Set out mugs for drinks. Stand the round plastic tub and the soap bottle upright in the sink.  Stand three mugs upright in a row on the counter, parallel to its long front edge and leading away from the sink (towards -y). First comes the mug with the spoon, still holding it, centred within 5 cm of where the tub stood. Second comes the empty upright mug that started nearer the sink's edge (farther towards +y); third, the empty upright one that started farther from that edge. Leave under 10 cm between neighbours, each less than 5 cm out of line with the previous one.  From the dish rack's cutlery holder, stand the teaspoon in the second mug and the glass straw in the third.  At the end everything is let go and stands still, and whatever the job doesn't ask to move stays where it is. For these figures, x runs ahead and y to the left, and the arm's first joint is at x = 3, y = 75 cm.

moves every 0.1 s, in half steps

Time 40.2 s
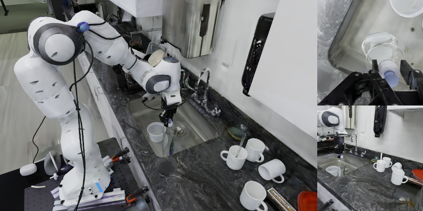C538 R514678442501600499555500583039e427551388

R501502514502502502508
R501502510
R503500506
R502500504
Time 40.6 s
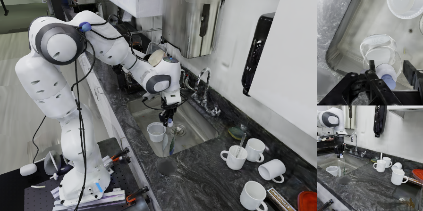C538 R514679443501600500556500583044e428551388

hold
hold
hold
hold
R500472498
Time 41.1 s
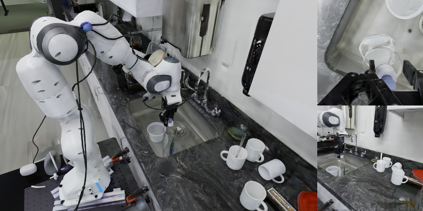C538 R515679443501600500556500583044e428551388

R498446498
R498408496
R495378494
R491378493
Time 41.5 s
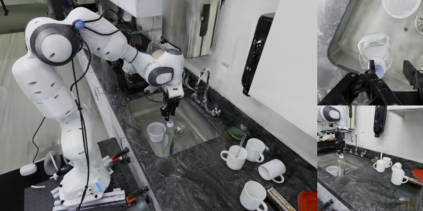C538 R516668444500600500557500582044e425551387

R489392491
R487430489
R487464487
R489486487
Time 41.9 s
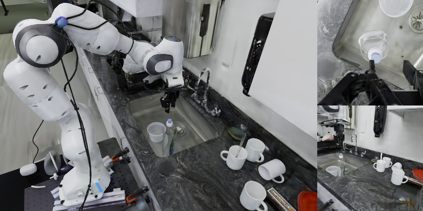C538 R516657444501600500557499582044e419552384

R489496489
R491498489
R491498489
R493498491
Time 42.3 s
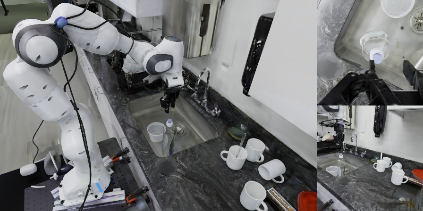C538 R515657444500600500556500583044e418552384

R493496493
R495496494
R497498494
R498500496
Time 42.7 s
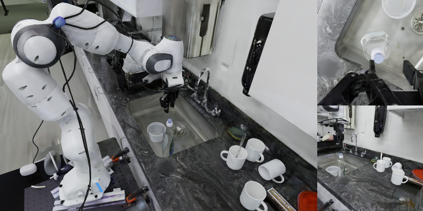C538 R514657443500600500556500583044e418552384

R498502496
R500504496
hold
hold
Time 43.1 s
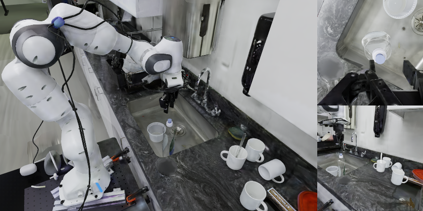C538 R514657443500600499556500583044e417552384

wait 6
R502500504
R502500504
hold
hold
hold
hold
R508502497e506500501
R527504485496504496500e517498504
R557508466489508491500e533496507
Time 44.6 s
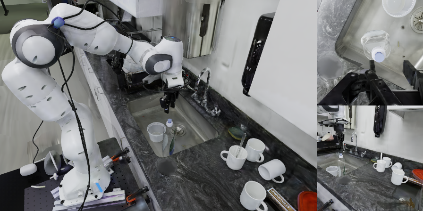C538 R516657442502600500556499583044e418552384

R593514444482512484500e554496513
R625522425476516478500e578494516
R652526414471520475500e599496520
R669530404469520471500e617498522
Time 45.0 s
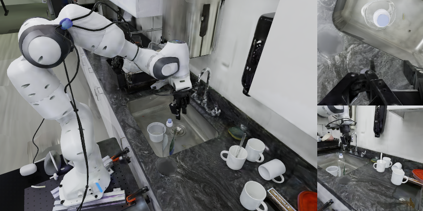C538 R531658430514598488561501579044e424551385

R679534401469520469500e629504523
R681540399469518469500e633510522
R677544399471516469500e635516522
R667546404473512469500e631522521
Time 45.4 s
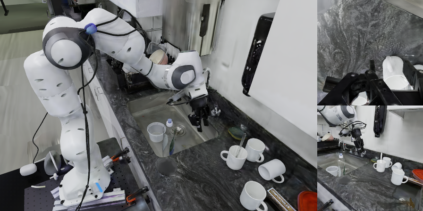C538 R555662414528592472567502574044e439552387

R654548412475508470500e622526518
R635548422477506474500e610528515
R614546436482504478500e596528512
R591538450486502481500e579526510
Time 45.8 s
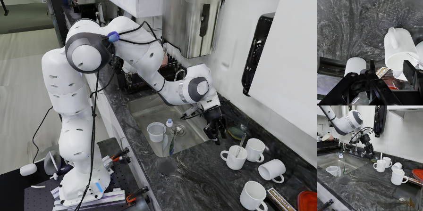C538 R572668401538584462569501572044e452555388

R567530469491500487500e559520508
R545518485493500491500e539514506
R530510495495500494500
R522504500497500494500
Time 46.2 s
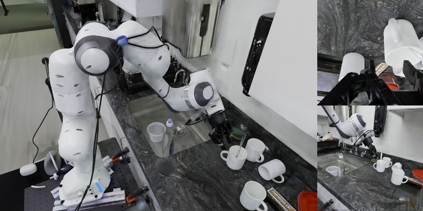C538 R577671398541582461569500572044e457556389

R518504500
R516506500
R514506499
R512508499
